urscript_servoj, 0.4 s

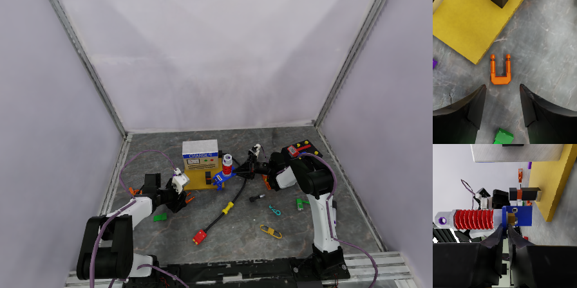R joints 14 133 59 73 -63 88, 394 -37 100, 22 98 1, -1 1 -100, 6. L joints -2 82 33 -8 36 39, 295 215 42, 44 -61 -66, -79 -61 3, 57. Camera -123 67 893, 65 -2 -76, -5 -100 -2
servoj([0.2390, 2.3241, 1.0245, 1.2665, -1.1048, 1.5432]) # right
rq_move(237) # right
servoj([-0.0281, 1.4309, 0.5817, -0.1315, 0.6218, 0.6772]) # left
rq_move(88) # left

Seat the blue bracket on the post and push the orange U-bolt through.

servoj([0.2402, 2.3247, 1.0265, 1.2299, -1.1029, 1.5313]) # right
rq_move(255) # right
rq_move(86) # left
